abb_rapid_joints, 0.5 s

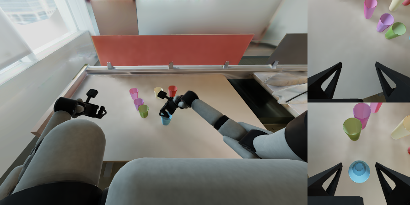R joints -18 19 -36 -95 -4 49 -38, 556 2 130, 28 50 -82, 87 -50 -1, 89. L joints 13 46 23 -120 19 63 -36, 499 394 183, 55 -15 -82, -26 -97 0, 89. Torso joints 720. Base. Camera 62 59 706, 70 1 -72, 1 -100 -1
T_ROB_R: MoveAbsJ [-18.2,18.8,-35.9,-94.7,-3.8,49.3,-37.6], vmax, fine, tool0;
T_ROB_R: g_MoveTo 89.0;
T_ROB_L: MoveAbsJ [13.3,46.4,23.0,-120.2,19.0,62.7,-35.6], vmax, fine, tool0;
T_ROB_L: g_MoveTo 89.0;
Set_torso [720.0];
Set_base [0.0,0.0,0.0];

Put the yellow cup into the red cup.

Set_base [25.5,-3.1,0.0];
